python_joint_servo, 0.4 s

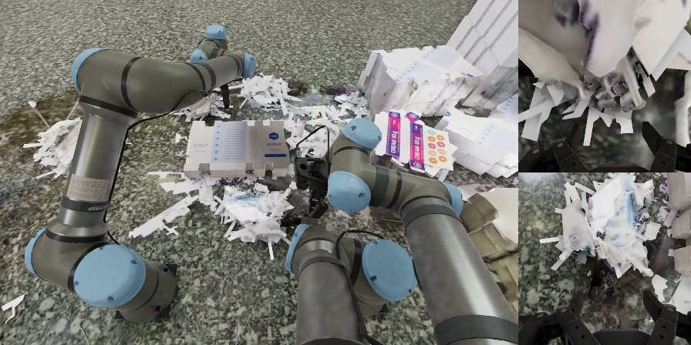R joints 71 -129 151 -107 -77 -110, 227 -159 84, 0 27 -96, 100 1 0, 88. L joints 69 -35 57 -111 -92 -119, 800 118 3, -1 0 -100, 99 14 -1, 88. Camera -117 -14 744, 57 -1 -82, -2 -100 0
right.servo_j([1.244, -2.248, 2.638, -1.863, -1.338, -1.923])
right.gripper.move(0.088)
left.servo_j([1.201, -0.617, 0.996, -1.939, -1.601, -2.085])
left.gripper.move(0.088)

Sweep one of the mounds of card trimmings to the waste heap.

right.servo_j([1.333, -2.171, 2.688, -2.032, -1.411, -1.821])
left.servo_j([1.235, -0.644, 1.041, -1.960, -1.601, -2.052])
